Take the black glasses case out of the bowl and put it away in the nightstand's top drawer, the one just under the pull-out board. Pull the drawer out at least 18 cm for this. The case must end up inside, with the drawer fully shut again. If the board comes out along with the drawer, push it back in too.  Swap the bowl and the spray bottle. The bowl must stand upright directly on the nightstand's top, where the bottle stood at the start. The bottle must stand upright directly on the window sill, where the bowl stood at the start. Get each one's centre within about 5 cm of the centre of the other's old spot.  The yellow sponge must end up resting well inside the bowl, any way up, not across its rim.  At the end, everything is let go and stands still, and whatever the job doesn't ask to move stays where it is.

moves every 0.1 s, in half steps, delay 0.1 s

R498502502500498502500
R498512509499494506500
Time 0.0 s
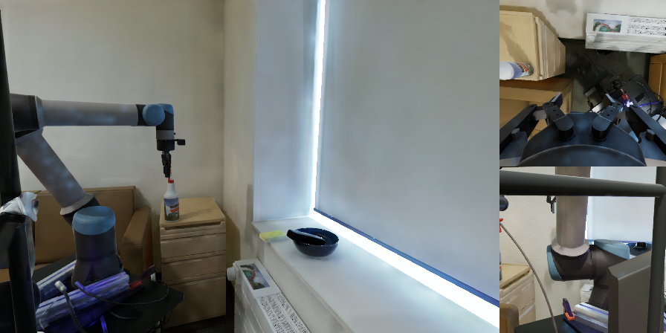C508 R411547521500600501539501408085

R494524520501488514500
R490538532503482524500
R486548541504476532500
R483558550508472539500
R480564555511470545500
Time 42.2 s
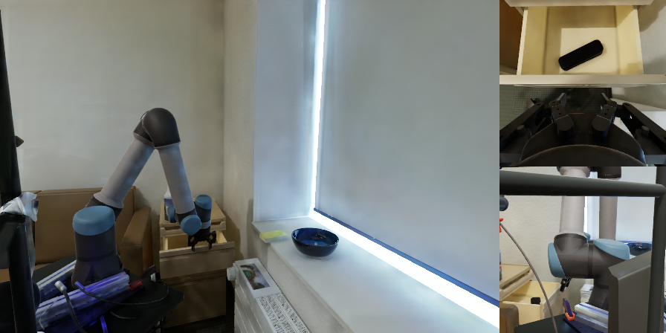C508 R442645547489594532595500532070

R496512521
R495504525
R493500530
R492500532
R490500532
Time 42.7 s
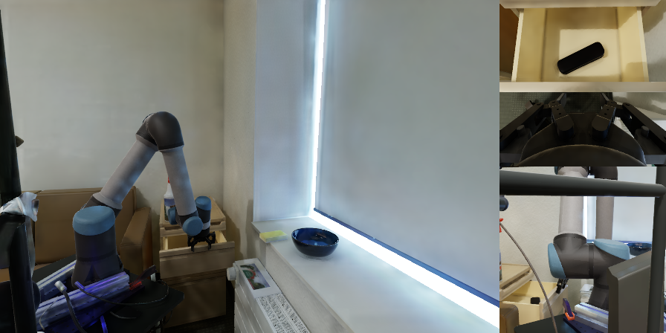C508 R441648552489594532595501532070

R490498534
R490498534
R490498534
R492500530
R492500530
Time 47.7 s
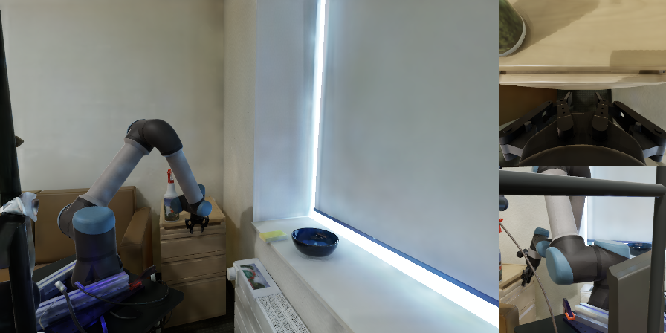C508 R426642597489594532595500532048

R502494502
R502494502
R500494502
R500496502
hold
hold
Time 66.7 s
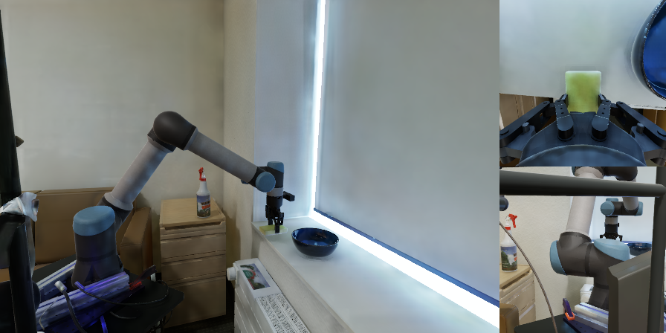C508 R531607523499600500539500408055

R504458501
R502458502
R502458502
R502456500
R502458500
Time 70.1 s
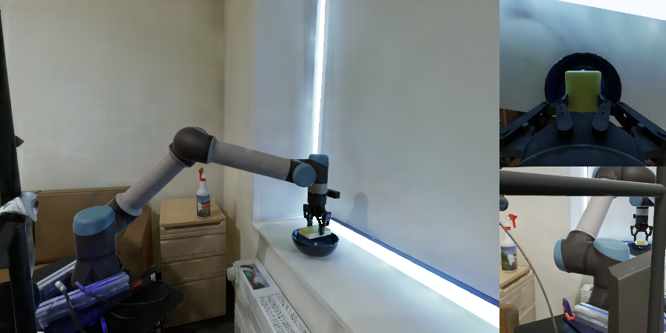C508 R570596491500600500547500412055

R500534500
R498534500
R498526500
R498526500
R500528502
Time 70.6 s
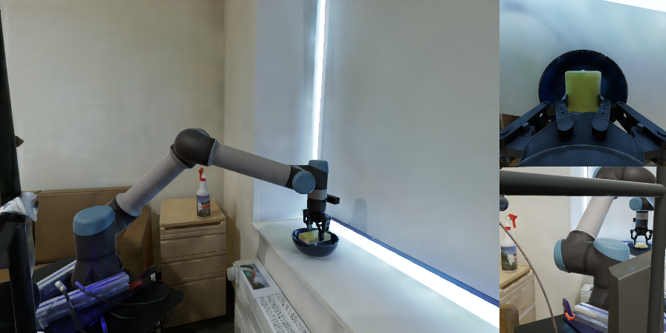C508 R570602491500600500547500412055

R500534502
R500534500
R498526500
R498520500
R498516502
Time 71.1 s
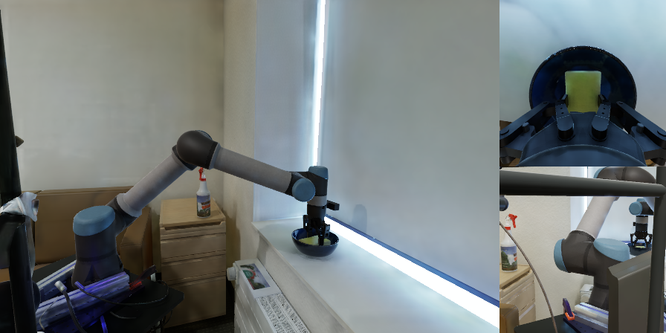C508 R570608491500600500547500411055

R498514502
R498508502
R498504500500500500523
R498502500500500500523
R498500502500500500523
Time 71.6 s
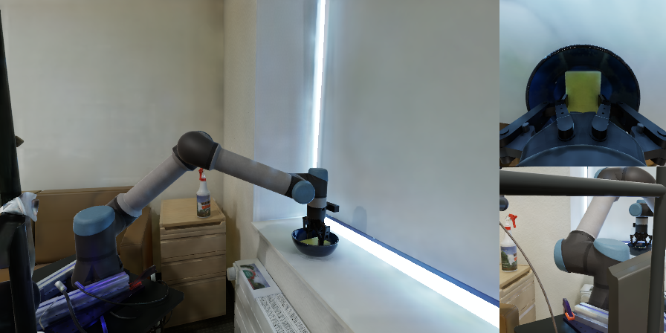C508 R570610491500600500547500411058

R500496502500500500517
R500484500500500500505
R500472500
R500462500
R502458502
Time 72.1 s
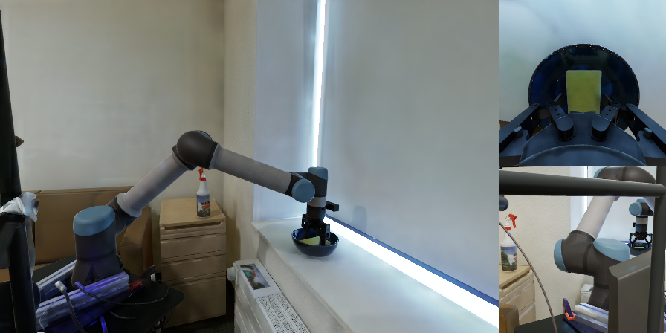C508 R569609491499600500546500411078

R504456501
R504456501
R504454499
R504454499
R504464501
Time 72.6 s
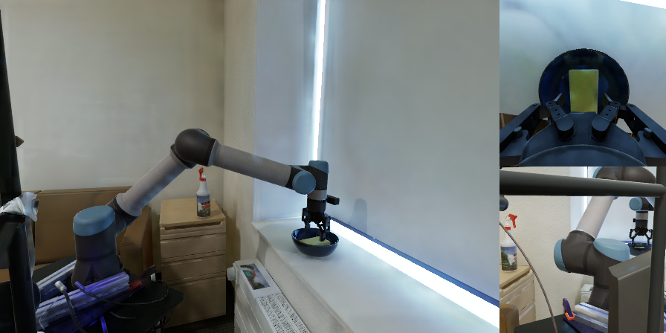C508 R569602491499600500546501411078

R504464501500500498462
R502460500500500498462
R502464500500500498463
R502478500500500498478
R504486499500500498493
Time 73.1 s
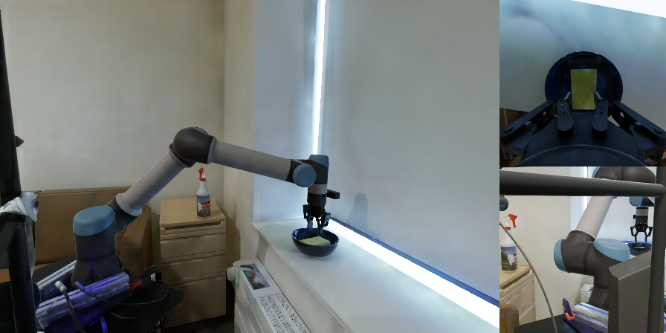C508 R569596491499600500546501411043

R502488500
R502488500
R502492500
R502496500
hold
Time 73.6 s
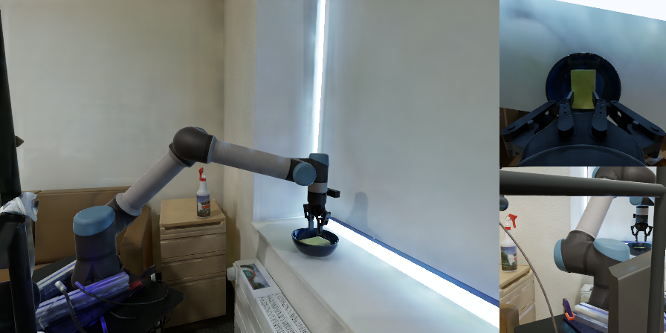C508 R570595491500600500546500411040

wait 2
R492500514495496497500
R471502542486484490500
R441502574474470483500
R420500591469462477500
R414498584469464477500
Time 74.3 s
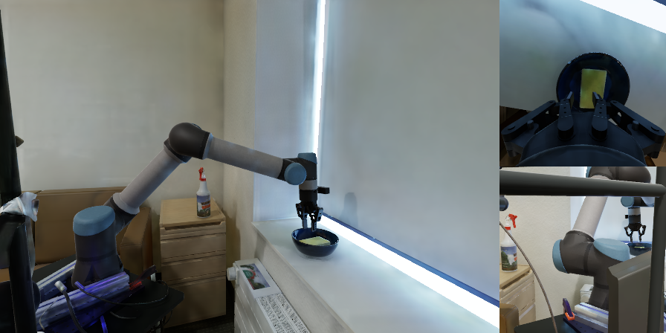C508 R563595500508599490556487418040

R436496557479476484500
R468498526489488494500
R491500508
R498504500
R498506500
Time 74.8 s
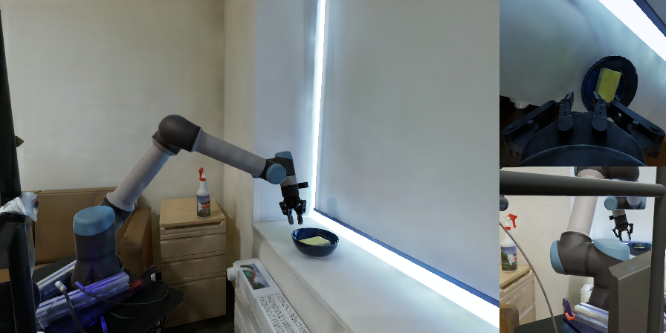C508 R553594509518596480565472429040

R498506500
R498506500
R498504500
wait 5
R502514498
R505526495
R503522495
R503520495
R505520493
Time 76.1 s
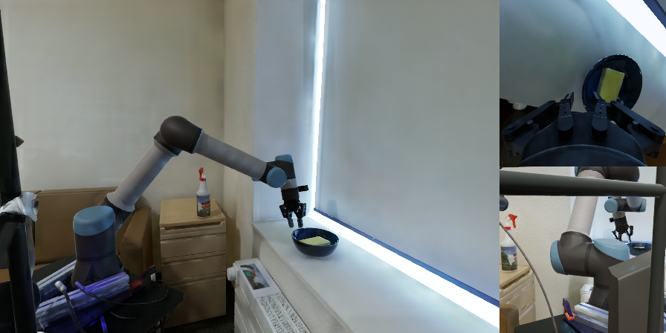C508 R554598509518596479566473430040

R507524493
R507522493
R505520493
R505518493
R503516493
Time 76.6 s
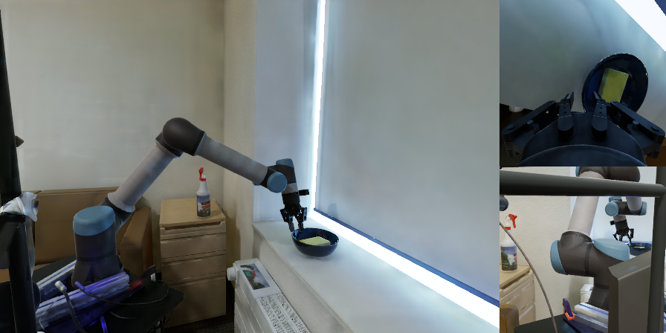C508 R555602508518596479566473430040

R503514495
R503514495
R503512495
R503510495502500500460
R503506495500500500460
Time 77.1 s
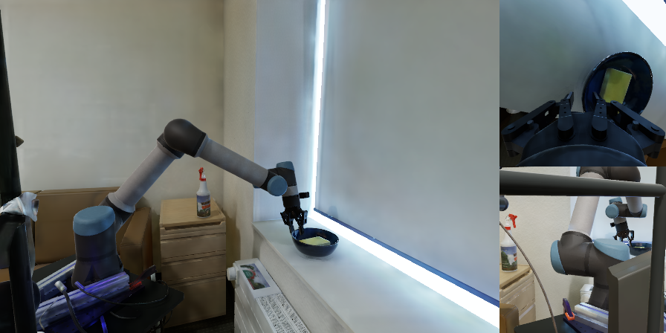C508 R555605507518596480566473430039

R503504495500502500461
R501502496500502498476
R502500498500500498491
R502498498500500500491
R502492498500500500491
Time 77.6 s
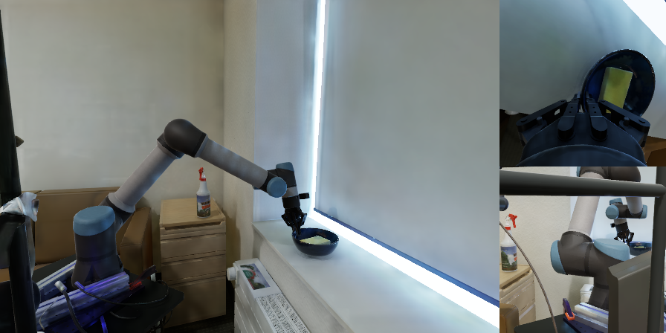C508 R555606507519596479565472430009

R502488500
R502478500
R502468500
R502472500
R504480499
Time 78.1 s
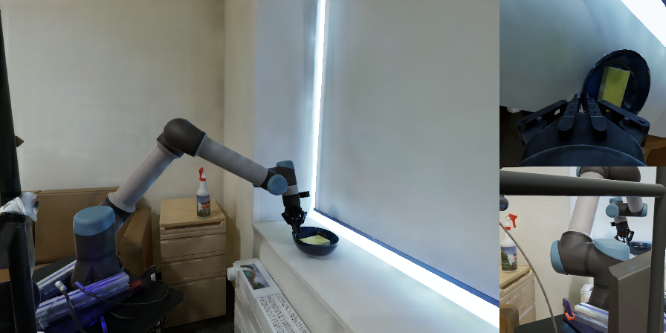C508 R555604507518596479566473430009

R504486499
R504484499
R504488499
R504492499
R502496500
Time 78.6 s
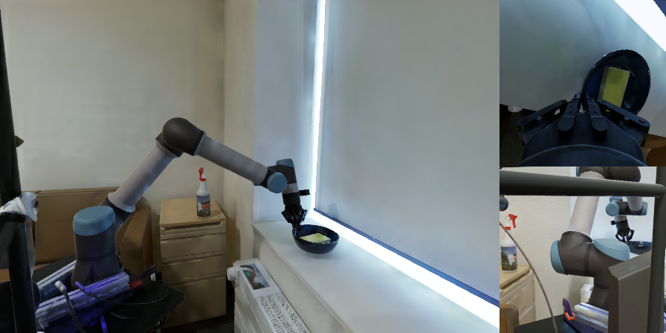C508 R555602507518596480565473430009

R502496500
hold
hold
R490498512500498500492
R458494547500490500492
R410488595500476502492
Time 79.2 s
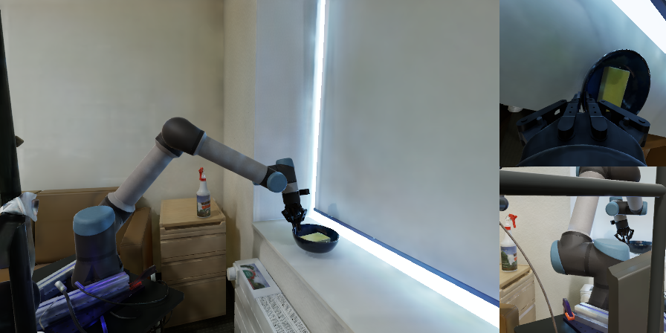C508 R554601508519596480566472430009

R356484640500464502492
R307482663500452502492
R260484670500446500492
R223488659500438500492
R313494597500460500492
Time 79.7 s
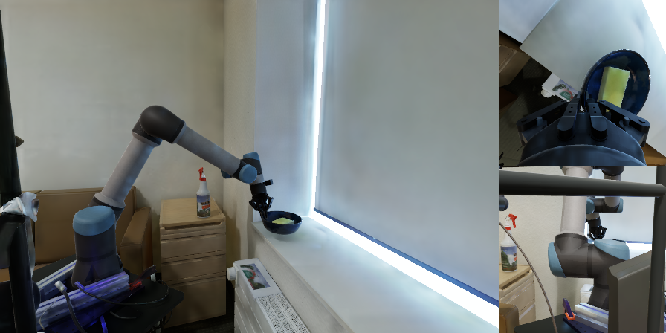C508 R514597540524596487585473456009

R299498577500458500492
R262504564500452500492
R288506553500458502492
R297508527500458502492
R277516506500454500492
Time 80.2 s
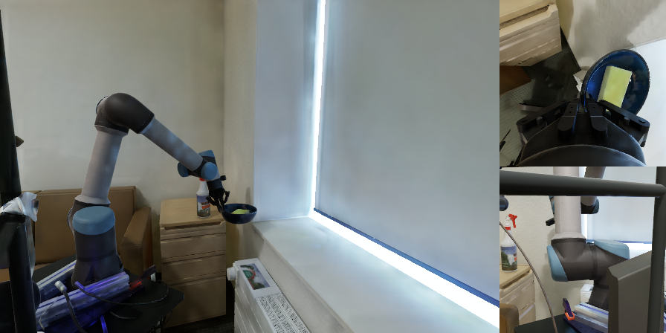C508 R466597557527596496595473487008

R213522492500438500492
R256524469500446500492
R300524457500456502492
R351522457500468500492
R411516470500480500492
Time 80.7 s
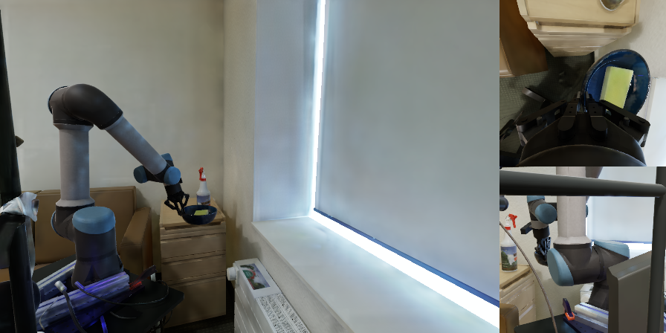C508 R414601552526596507593473525009

R460510485500490500491
R489506496
R498504498
R498504498
R498504498
R496504499
R498504498
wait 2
R492502522498496500491
R467504582500482500491
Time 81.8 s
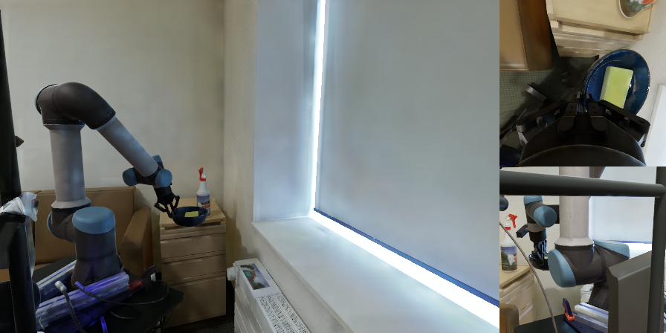C508 R406602550526596509591473531009

R424514657500466500491
R377530709500454500491
R340548718500452500491
R333554683500458500491
R372544618500470500491
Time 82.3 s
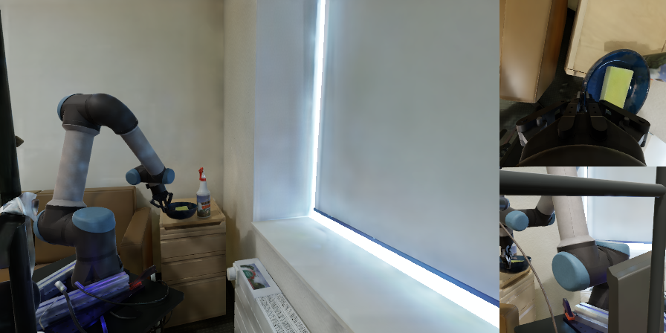C508 R382608587522596516578473556009

R437522553500486500491
R484506513
hold
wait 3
R500510502
R500522502
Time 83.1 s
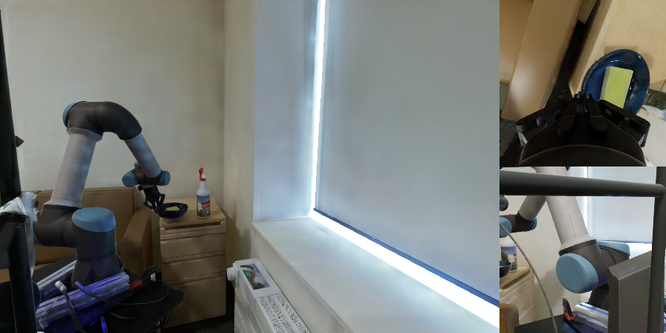C508 R370613598521596518573473563009

R500520502
R502516500
R500514498
R500512498
R500508498
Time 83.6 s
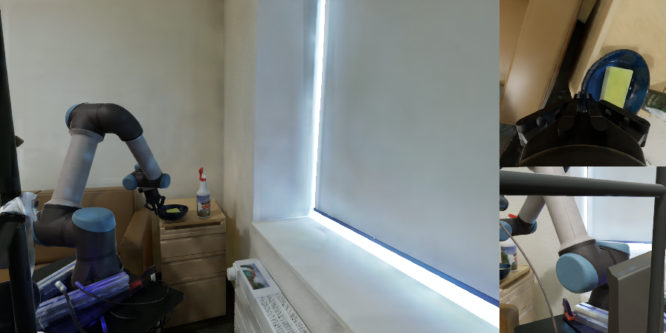C508 R371616598521596518573472563009

R502504498498500500523
R499504496498500500523
R499502496498500500523
R499500496500500500514
R497488494
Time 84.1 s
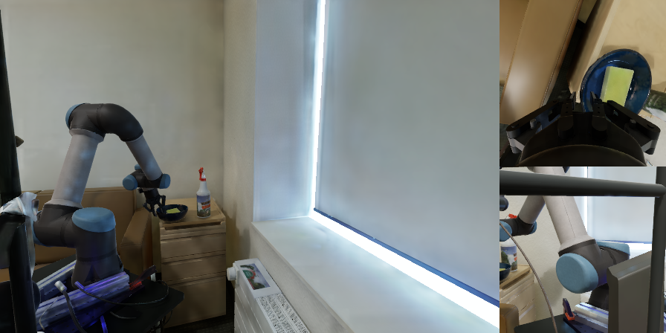C508 R370617598521596518573473563031

R495478493
R492470491
R493468493
R493470493
R493470493500500500516
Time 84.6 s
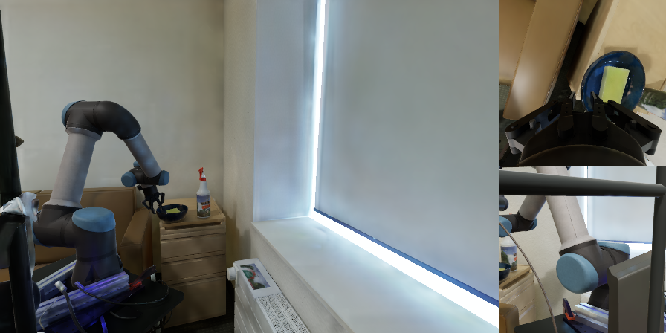C508 R369612597521596518573473563032

R493470493500500500516
R495478495500500500515
R498490498
R498498498
hold
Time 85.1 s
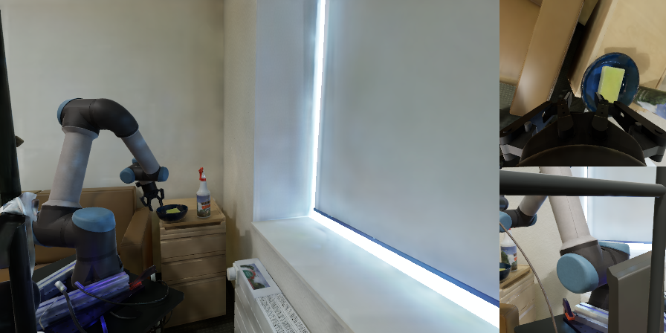C508 R368607596521596518573472563048

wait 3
R503494506
R514482522498506500500
R529462545497512505500
R547440566497518507500
R562422578498520509500
R575404583496524509500
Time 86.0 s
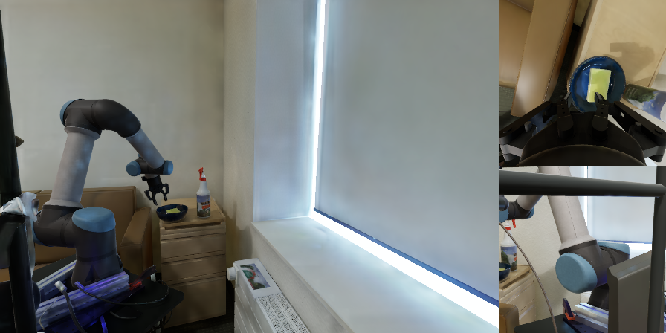C508 R374599605519597516578475557048

R585390581494528511500
R594376574494530511500
R595368561496532513500
R596362545496532513500
R591366529496532513500
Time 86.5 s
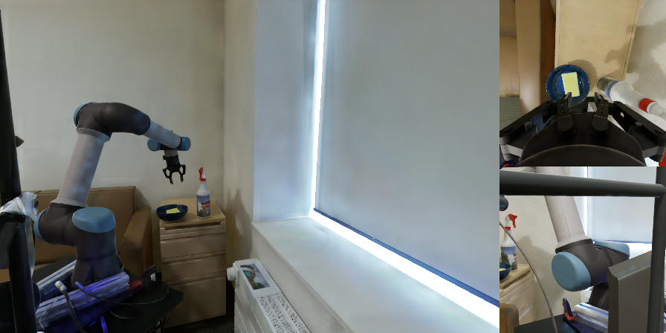C508 R394570621514599509591484539048

R582374515496528511500
R572388504496526509500
R558406495495520507500
R543432492497516507500
R526462495499510504500
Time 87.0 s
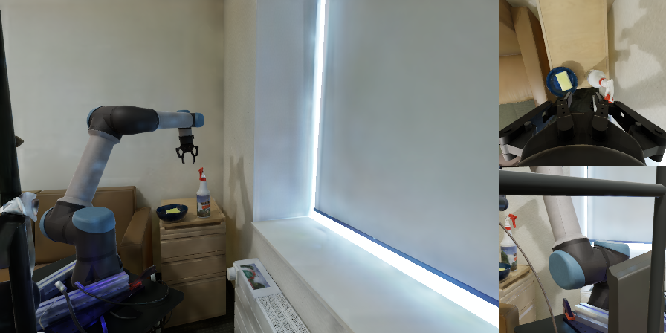C508 R410543623508600504598492520048

R514488499498506502500
R506502501
R504504501
R502504502
R502504502
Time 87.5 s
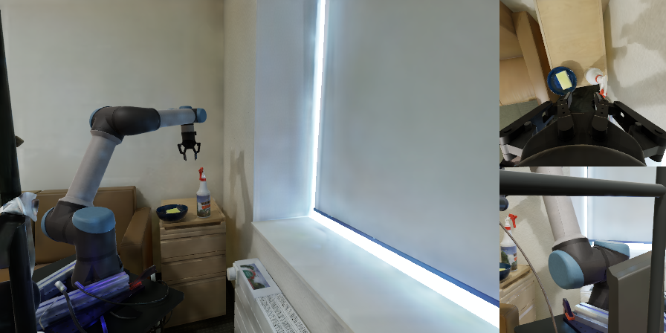C508 R412539623506600503598493516048

R502506502
R502504500
hold
hold
R534518518499510504500
R598550546496532511500
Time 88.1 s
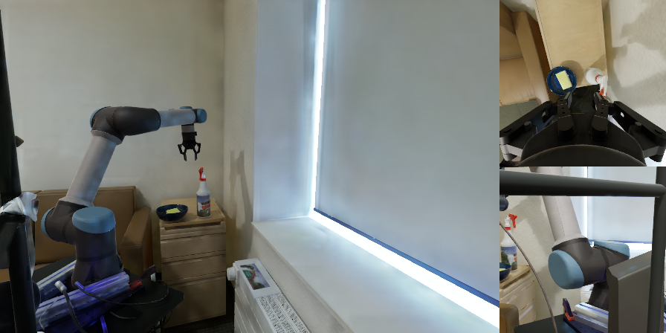C508 R413540623506600503599494516048

R625566556494540513500
R582544533498526509500
R524516510499508504500
hold
hold
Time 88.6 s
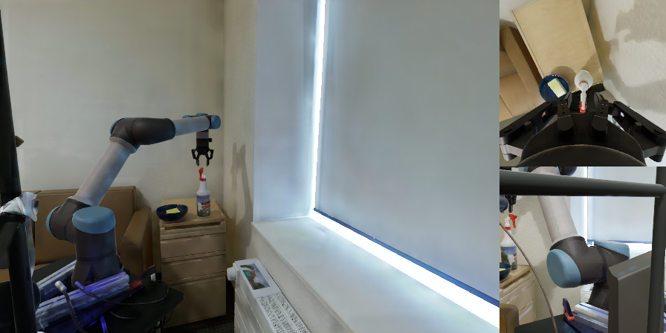C508 R429548630500600500600500498048

hold
hold
R502510498
R504522497
R504518497
R502518500
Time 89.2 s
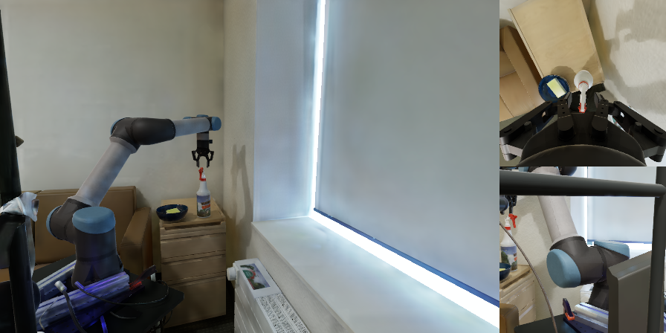C508 R430551630499600499600501498048

R500520500
R500528500
R500526498
R500522498
R500522498
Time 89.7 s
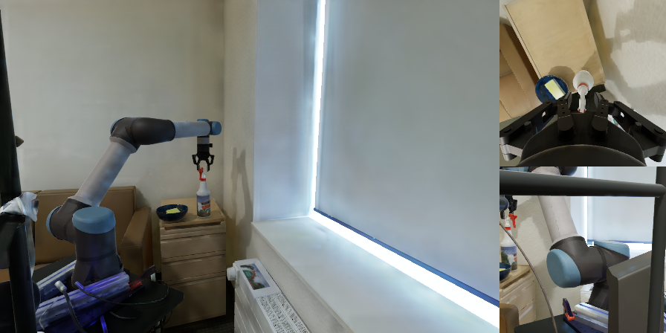C508 R430557630499600499600501497048

R500522500
R500522500
R500518500
R500518498
R498516498
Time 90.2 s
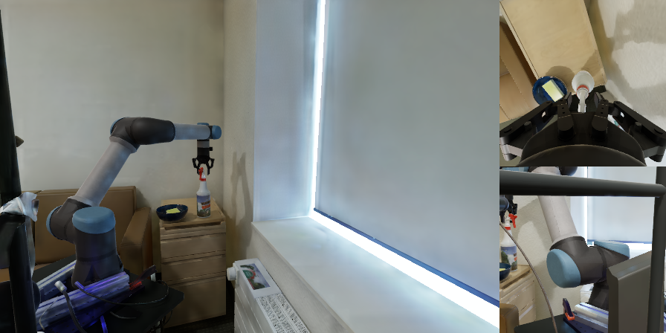C508 R430563630499600499600501497048

R498514498
R500512500
R500512500
R498508500
R498508498500498500460
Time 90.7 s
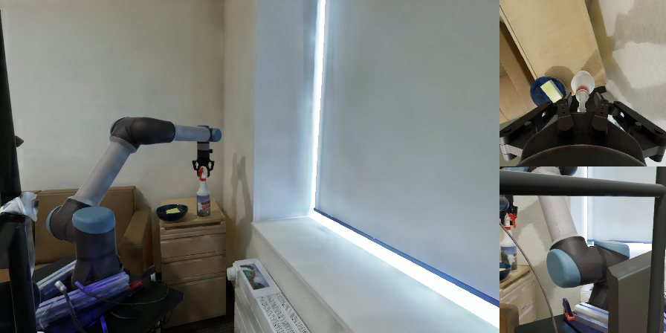C508 R430566630499600500600501497048

R498506498500498500460
R498502498500500500460
R498500500502500500468
R498498500500500500470
R498498500500500500470
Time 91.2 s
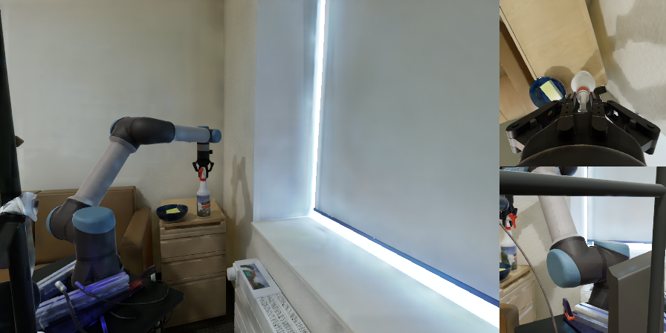C508 R430567630500600500600500498031

R500494498500500500470
R500490500
R500476500
R500468502
R500476500
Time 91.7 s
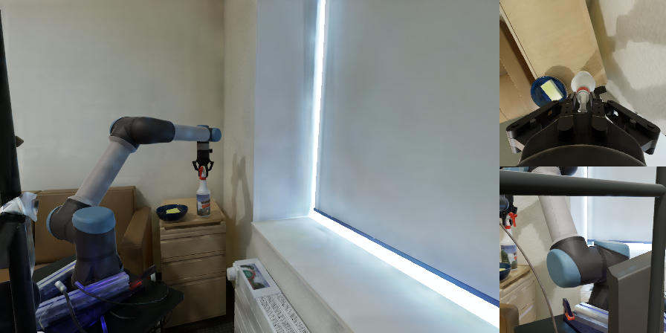C508 R430565630499600500600501498030

R500486502
R500494500
R500494502
R500496502
R500496502
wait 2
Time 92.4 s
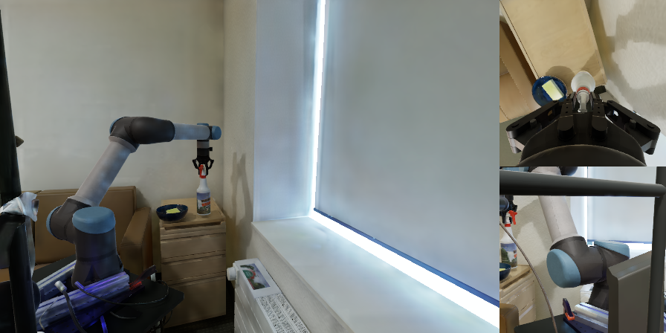C508 R430563630500600500600500498030

hold
R521488484500504500490
R577460436500514500490
R643426367500528500490
R689398297500540500490
R626428352500528498490
R620428330500530498490
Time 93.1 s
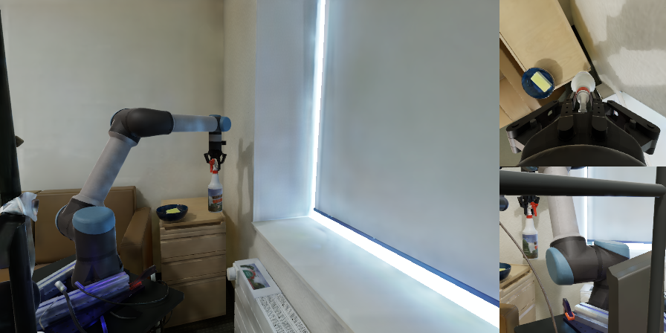C508 R455550606500600500598500481030

R614426299500534500490
R598436322500530500490
R565448341500526500490
R548460356498524500490
R545458355500524500490
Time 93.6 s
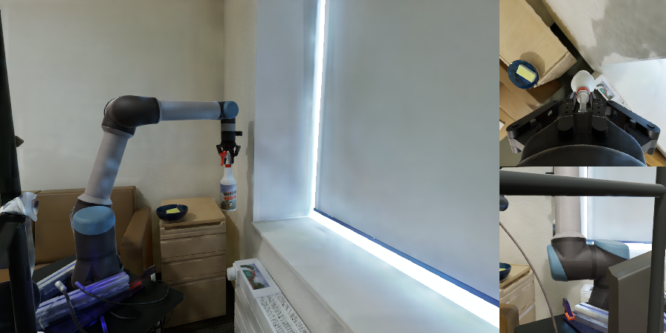C508 R476536568500600500591500459030

R516482436500512500490
R503498483
hold
hold
hold
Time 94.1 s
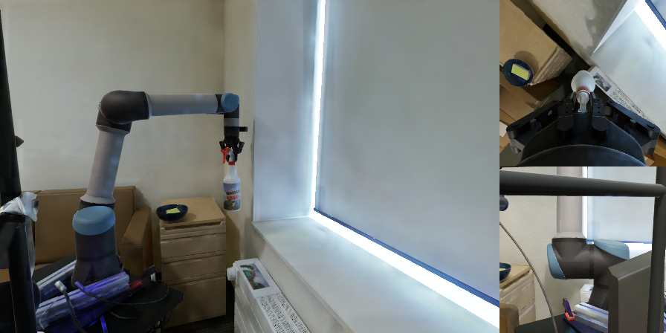C508 R480532555500600500588500452030

R523504494500502500490
R587506475500512500490
R673514444500528500490
R750526401500542500490
R791544352500550500490
R693534390500532502490
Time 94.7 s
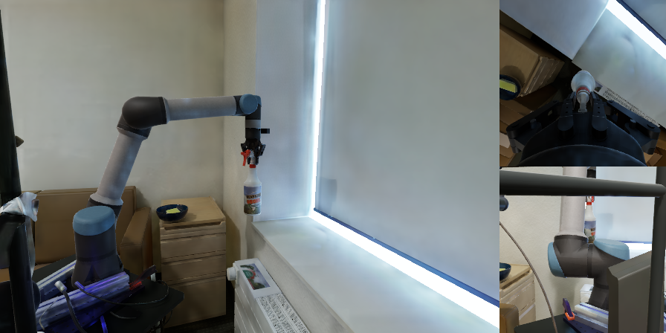C508 R513535543500600500577500437030

R686544365498534502490
R693556329500538502490
R668550348500532500490
R630550351500528500490
R606546362500524500490
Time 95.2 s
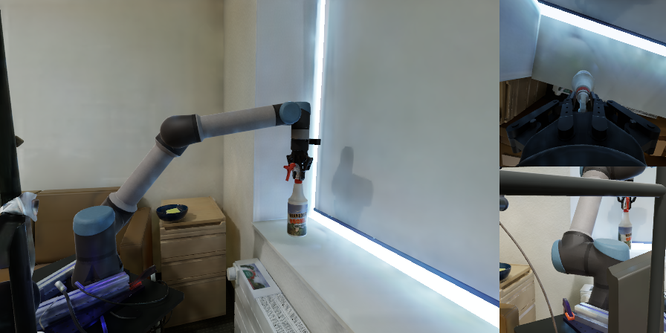C508 R556545510500600500557500418030

R605548358500526500490
R542526435500510500490
R511508484
hold
hold
